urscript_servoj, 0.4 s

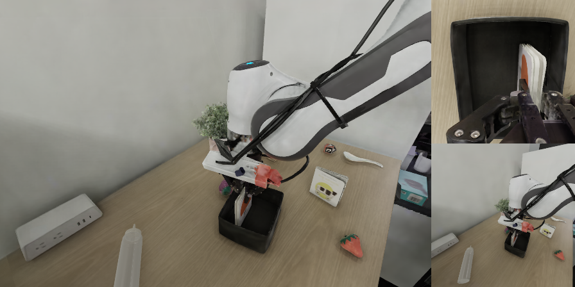R joints 12 46 1 -86 -1 133 91, 694 159 90, 0 0 -100, 98 19 0, 14. Camera 482 513 516, 55 -65 -53, -77 -63 -4
servoj([0.2101, 0.8079, 0.0165, -1.5063, -0.0193, 2.3131, 1.5856])
rq_move(214)

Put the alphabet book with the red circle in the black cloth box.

servoj([0.2107, 0.7965, 0.0164, -1.5070, -0.0198, 2.3000, 1.5867])
rq_move(139)
